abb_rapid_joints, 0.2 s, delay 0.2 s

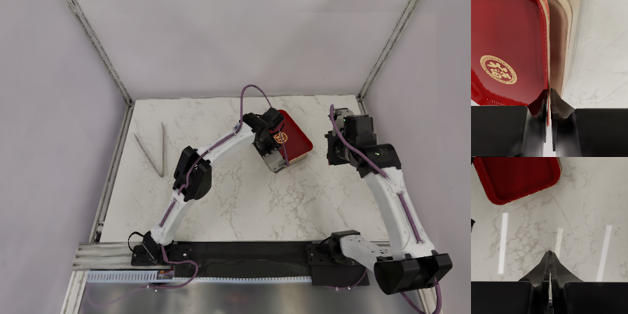R joints 7 63 69 -56 0 0, 266 -267 251, 66 10 -75, 14 -99 0, 0. L joints -46 137 127 -61 5 106, 399 -79 107, 16 -30 -94, -44 83 -34, 3. Camera -164 13 974, 51 3 -86, 0 -100 -3
T_ROB_R: MoveAbsJ [7.4,62.6,69.4,-55.7,0.3,0.1], vmax, fine, tool0;
T_ROB_R: g_MoveTo 0.0;
T_ROB_L: MoveAbsJ [-46.1,136.8,126.7,-60.7,5.0,105.7], vmax, fine, tool0;
T_ROB_L: g_MoveTo 2.8;

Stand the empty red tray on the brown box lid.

T_ROB_L: MoveAbsJ [-46.2,134.5,117.4,-50.7,5.0,105.4], vmax, fine, tool0;
T_ROB_L: g_MoveTo 0.0;
